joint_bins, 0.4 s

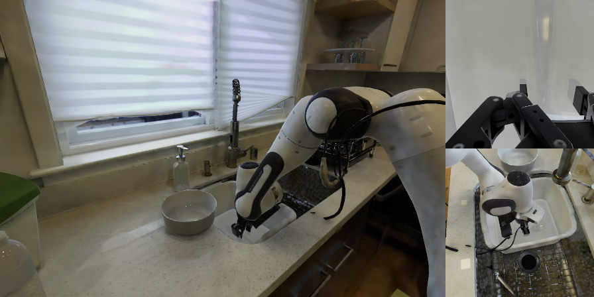R joints -8 40 4 -115 -15 160 -2, 605 -42 -186, 7 -5 -100, -18 98 -7, 50. Camera 37 447 473, 79 -51 -34, -54 -84 2

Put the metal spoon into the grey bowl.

128 135 127 131 127 132 128 147
